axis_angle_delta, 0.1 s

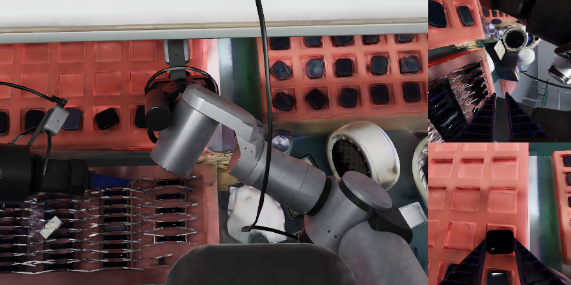R 467 66 58, 58 11 -81, 11 -99 -6, 42. L 264 156 161, 4 -85 -53, -15 -52 84, 17. Camera 142 9 1062, 20 0 -98, -2 -100 0

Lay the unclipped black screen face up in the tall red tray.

right position: 0.1 0.2 -0.5; rotation: -0.20 0.41 -0.89 2.5; gripper: 0.0
left position: 0.0 0.0 0.0; rotation: -0.52 0.49 0.70 0.1; gripper: 1.6
